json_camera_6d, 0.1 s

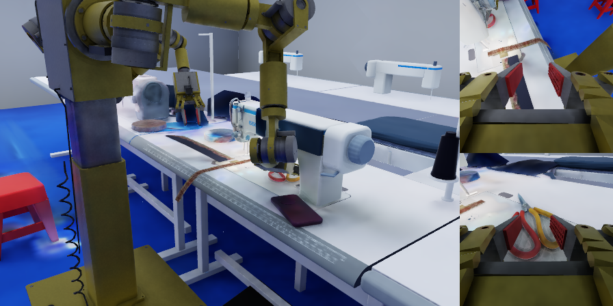R 178 56 1258, 33 18 93, 93 13 -36, 47. L -140 -119 1451, 18 92 -34, -96 9 -25, 43. Camera 476, 0 -95 -32
{"right": {"position": [0.178, 0.056, 1.258], "rotation": [0.180, -0.976, 0.122, 0.926, 0.126, -0.356], "gripper": 0.047}, "left": {"position": [-0.140, -0.119, 1.451], "rotation": [0.198, -0.374, -0.906, -0.964, 0.093, -0.250], "gripper": 0.043}}

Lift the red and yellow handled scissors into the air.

{"right": {"position": [0.178, 0.056, 1.260], "rotation": [0.179, -0.976, 0.121, 0.926, 0.126, -0.355], "gripper": 0.048}, "left": {"position": [-0.140, -0.119, 1.451], "rotation": [0.199, -0.374, -0.906, -0.964, 0.094, -0.251], "gripper": 0.043}}
